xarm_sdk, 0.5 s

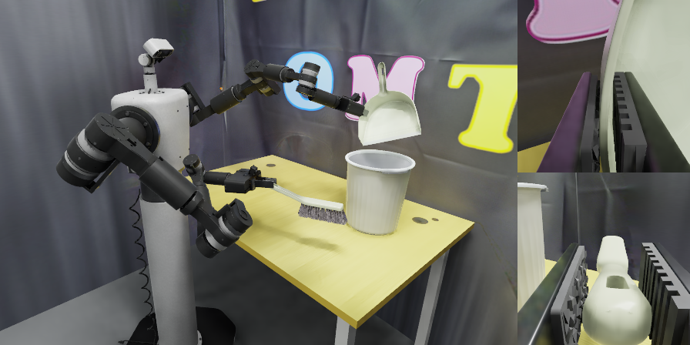R 441 -135 218, 96 -29 7, -29 -96 2, 22. L 774 137 412, 83 45 -32, 46 -89 -4, 6. Camera 504 -1153 627, -10 93 -34, 99 10 0
right.set_servo_cartesian([441.0, -135.0, 217.6, 12.4, -86.0, 150.9])
right.set_gripper_position(234)
left.set_servo_cartesian([774.3, 136.9, 412.2, -172.4, -70.9, 20.2])
left.set_gripper_position(60)

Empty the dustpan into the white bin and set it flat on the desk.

right.set_servo_cartesian([441.0, -135.1, 217.6, 12.4, -86.0, 150.9])
right.set_gripper_position(0)
left.set_servo_cartesian([772.8, 118.4, 420.6, -134.8, -72.4, -16.0])
left.set_gripper_position(0)
